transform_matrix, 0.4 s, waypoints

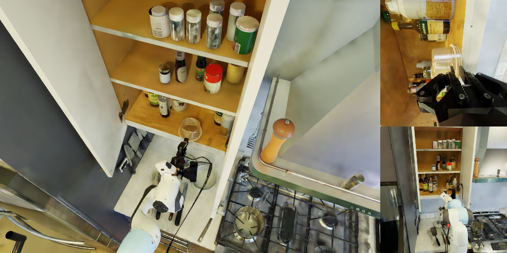R 755 2 570, 99 5 -11, -11 0 -99, 19. Camera 198 -227 1609, 52 19 -83, 35 -94 0
matrix: 0.054 -0.110 0.992 0.755 -0.998 0.001 0.055 0.002 -0.007 -0.994 -0.110 0.570; gripper: 0.019

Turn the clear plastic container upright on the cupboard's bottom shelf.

matrix: 0.050 -0.116 0.992 0.755 -0.999 0.000 0.051 0.000 -0.006 -0.993 -0.115 0.570
